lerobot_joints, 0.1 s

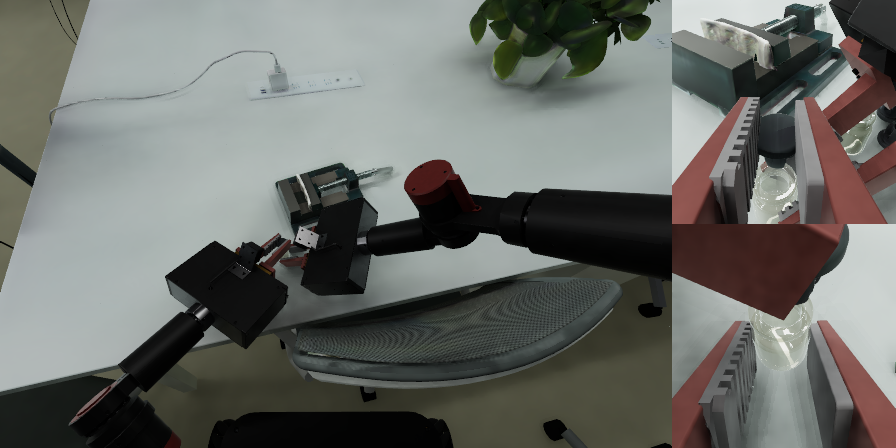R joints -18 114 -61 -29 32 -24 82, 489 81 18, 17 76 -63, 98 -21 0, 19. L joints -81 -87 135 -98 37 21 -35, 488 95 60, 80 -51 -31, -53 -84 3, 13. Camera 249 14 533, 51 -2 -86, 0 -100 2
{"right_j1.pos": -18.3, "right_j2.pos": 114.2, "right_j3.pos": -61.1, "right_j4.pos": -28.9, "right_j5.pos": 31.8, "right_j6.pos": -24.0, "right_j7.pos": 81.6, "right_grip.pos": 28, "left_j1.pos": -80.6, "left_j2.pos": -87.4, "left_j3.pos": 134.6, "left_j4.pos": -98.1, "left_j5.pos": 36.6, "left_j6.pos": 21.3, "left_j7.pos": -35.5, "left_grip.pos": 18}

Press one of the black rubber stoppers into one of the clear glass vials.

{"right_j1.pos": -18.3, "right_j2.pos": 114.2, "right_j3.pos": -61.1, "right_j4.pos": -28.9, "right_j5.pos": 31.8, "right_j6.pos": -24.0, "right_j7.pos": 81.6, "right_grip.pos": 20, "left_j1.pos": -80.4, "left_j2.pos": -87.0, "left_j3.pos": 134.4, "left_j4.pos": -98.1, "left_j5.pos": 36.4, "left_j6.pos": 20.9, "left_j7.pos": -35.5, "left_grip.pos": 11}
